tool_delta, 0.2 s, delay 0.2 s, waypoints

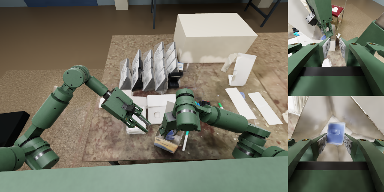R 127 694 257, 0 100 1, 97 0 23, 43. L 3 578 252, 68 67 -30, -39 -1 -92, 26. Base. Head -2 54. Camera 789, -1 81 59, 100 1 0

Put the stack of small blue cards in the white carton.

R500500514501500499494 L500500500500500501501 B500500500 E501499
